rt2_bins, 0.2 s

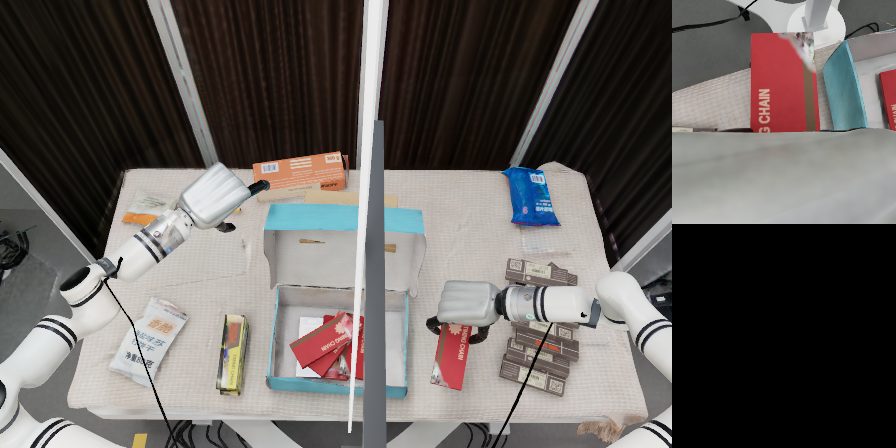R 321 -187 156, -43 8 -90, 26 97 -3, 52, tips -19 86 126, -34 128 144, -31 76 88, -43 78 70, -59 76 60. L 500 203 310, 27 -41 -87, 58 -65 49, 85, tips 2 73 138, 15 144 149, 19 75 87, 34 77 76, 49 78 63. Camera -33 17 1200, 49 2 -87, 3 -100 -1

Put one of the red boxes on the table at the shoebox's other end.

0 129 123 105 127 128 138 179 128 128 128 128 128 128 128 128 128 128 128 128 128 128 128 128 128 128 128 128 128 35 128 128 128 128 128 128 128 128 128 128 128 128 128 128 128
